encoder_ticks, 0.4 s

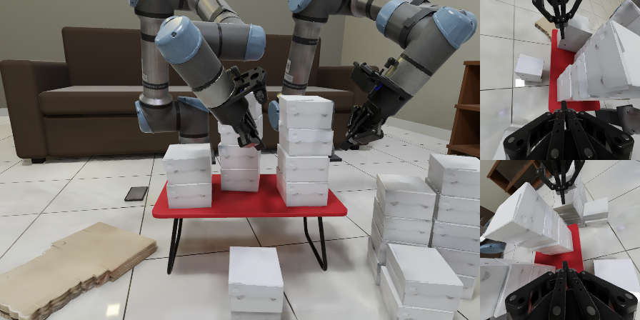R joints -76 -110 -96 -83 130 -71, 503 -84 396, -39 57 -73, 86 -5 -50, 0. L joints -78 -109 -91 -96 69 105, 519 121 398, -33 -44 -83, -94 6 34, 1. Camera 1203 -216 569, -95 12 -28, 12 99 1
1182,795,959,1106,3527,1243,0,1156,813,1009,951,2831,3241,1

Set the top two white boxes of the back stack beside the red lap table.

1201,822,974,1076,3532,1261,0,1174,843,1026,900,2837,3254,0
